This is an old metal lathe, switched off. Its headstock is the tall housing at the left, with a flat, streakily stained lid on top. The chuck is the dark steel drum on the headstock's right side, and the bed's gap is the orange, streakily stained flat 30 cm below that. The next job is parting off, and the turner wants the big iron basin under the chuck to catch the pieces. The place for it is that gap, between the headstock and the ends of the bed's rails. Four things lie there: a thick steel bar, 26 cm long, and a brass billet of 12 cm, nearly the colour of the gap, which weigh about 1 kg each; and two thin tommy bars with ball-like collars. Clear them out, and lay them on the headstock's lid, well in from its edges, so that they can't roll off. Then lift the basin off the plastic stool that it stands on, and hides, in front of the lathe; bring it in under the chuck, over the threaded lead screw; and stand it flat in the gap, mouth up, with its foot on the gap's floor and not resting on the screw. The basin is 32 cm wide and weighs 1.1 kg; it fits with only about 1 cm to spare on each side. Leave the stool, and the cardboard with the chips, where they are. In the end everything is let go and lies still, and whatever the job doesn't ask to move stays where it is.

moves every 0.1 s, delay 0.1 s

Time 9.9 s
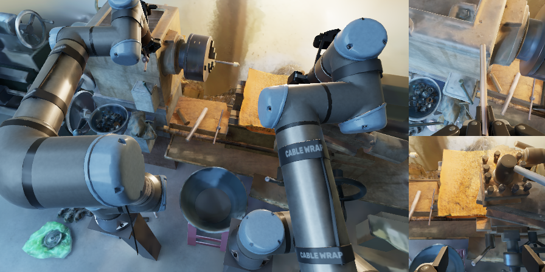C555 R576633381513588545597498476088 L442648447497590542600500507009

L433473587500482500491
L435487594500481500491
L438500598499482500491
L440509601499482500491
L442514602500482500491
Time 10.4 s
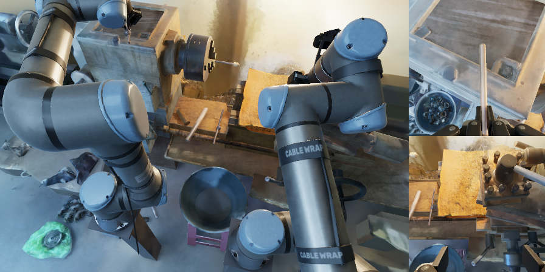C555 R576633381513588545597498476088 L423639472489591541597500526009

L442517603500482500491
L444519601500482500491
L445522599500482500491
L455531582500485500491
L464540565500488500491
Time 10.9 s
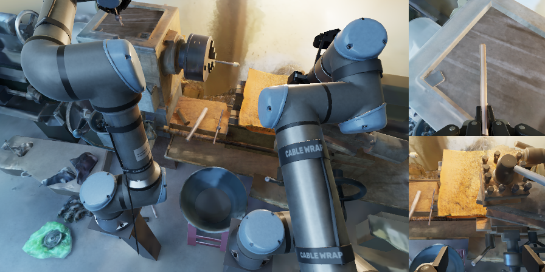C555 R576633381513588545597498476088 L406643503482591538590500543009

L476541543500492500491
L485538526500496500491
L491528514
L495519507
L497513503
